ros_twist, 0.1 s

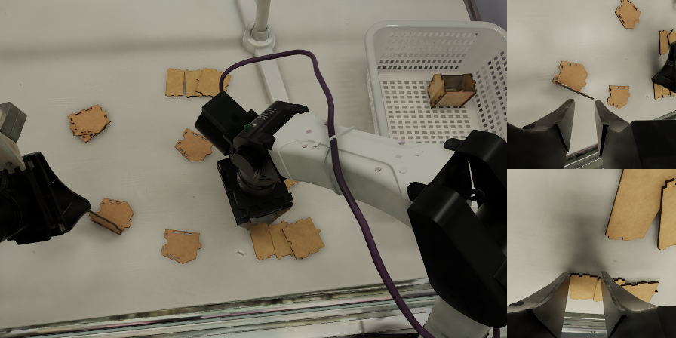R 216 -68 13, 4 1 -100, 31 -95 1, 35. L 205 192 120, 63 -34 -70, 2 -90 44, 22. Camera 21 5 719, 37 -9 -93, -2 -100 9

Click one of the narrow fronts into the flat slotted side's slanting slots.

right_twist: {linear: {x: 0.000, y: 0.000, z: 0.000}, angular: {x: 0.00, y: 0.00, z: 0.00}}
right_gripper: {position: 0.029}
left_twist: {linear: {x: 0.026, y: -0.031, z: 0.016}, angular: {x: -0.31, y: -0.03, z: 0.45}}
left_gripper: {position: 0.044}
